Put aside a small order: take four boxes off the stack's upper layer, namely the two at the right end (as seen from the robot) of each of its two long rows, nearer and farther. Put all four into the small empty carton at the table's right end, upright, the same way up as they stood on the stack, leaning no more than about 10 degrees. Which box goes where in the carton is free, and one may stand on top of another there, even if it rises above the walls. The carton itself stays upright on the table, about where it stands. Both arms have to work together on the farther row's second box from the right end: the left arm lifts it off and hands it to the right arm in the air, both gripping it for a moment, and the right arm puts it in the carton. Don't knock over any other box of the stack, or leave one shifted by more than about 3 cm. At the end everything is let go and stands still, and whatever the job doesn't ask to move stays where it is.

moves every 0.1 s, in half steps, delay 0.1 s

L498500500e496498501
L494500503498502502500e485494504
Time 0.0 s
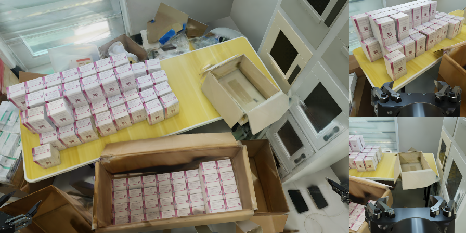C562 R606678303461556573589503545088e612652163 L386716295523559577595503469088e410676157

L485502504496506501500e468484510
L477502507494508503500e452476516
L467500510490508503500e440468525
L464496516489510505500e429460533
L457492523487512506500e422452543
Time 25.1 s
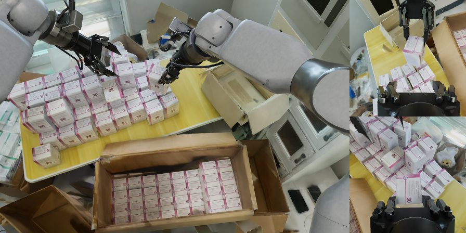C562 R487683381454587519538500593051e569586298 L452672384553583520503521402072e395607280

L346480444487438478500e397518376
L367486435487444478500e414524378
L393492434488454480500e435526391
L424498446490468485500e456524416
L458498465493482491500e478514451
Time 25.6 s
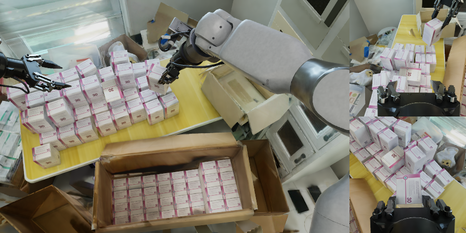C562 R487683381454587519538500593051e569586298 L417669370553577537553504415072e373612253

L486496486499492496500e491504479
L500496498
hold
hold
hold
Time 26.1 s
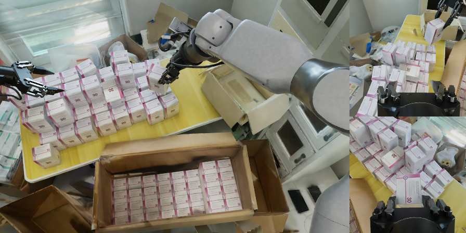C562 R487683381454587519538500593051e571586298 L414669367553576538558501418072e370613247

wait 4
R533504522500512502490e512504500
R624518576497540506490e545516498
R744540625495574507490e584532492
R683534585496552503490e561524496
R718548566494558503490e566530490
R789564558491578505490e583536480
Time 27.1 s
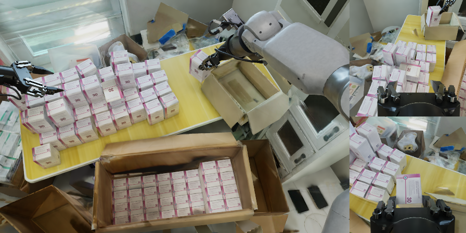C562 R524688400460585534572506570051e583591296 L414669367553576538558501419072e370613247

R745560537494556497490e567530482
R683550505494542499490e548524484
R627532500496536503490e534518488
R607530495496522498490e525514491
R514508498
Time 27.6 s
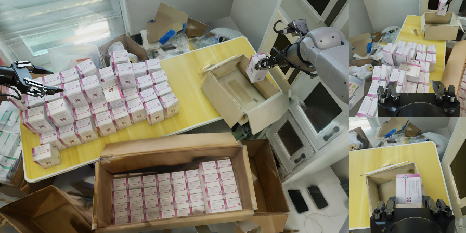C562 R577701406477587544595510530050e597597292 L414669367553576538558501419072e370613247

R488498502
R496500501
R496500501
R496500501
R496500501
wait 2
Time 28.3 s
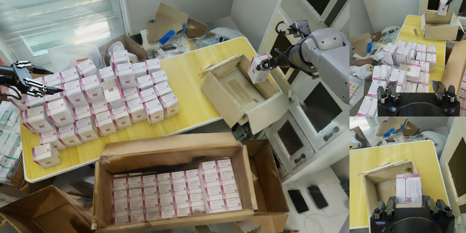C562 R577701406477587544595510530050e597597293 L414669367553576538558501419072e370613247

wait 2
R496510501500502498490
R492522503
R490548499
R497570496e479524524
R502570496e477524523
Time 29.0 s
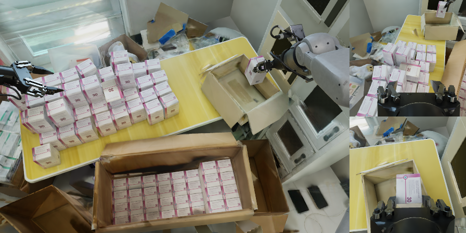C562 R576707407477587545595510529050e596600295 L414669367553576538558501419072e370613247

R506568497
R506568499
R502566496
R500552498
R502542502
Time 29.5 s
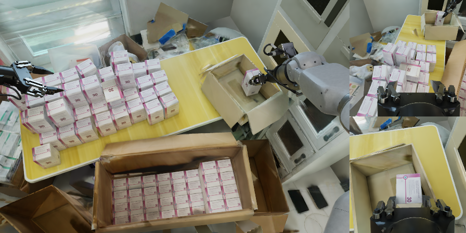C562 R576724407478587544595510529050e593608299 L414669367553576538558501419072e370613247

R502528502e484516512
R500518500e485508508
R504508500500500500514
R504504499500502500511
R504502499500502500508
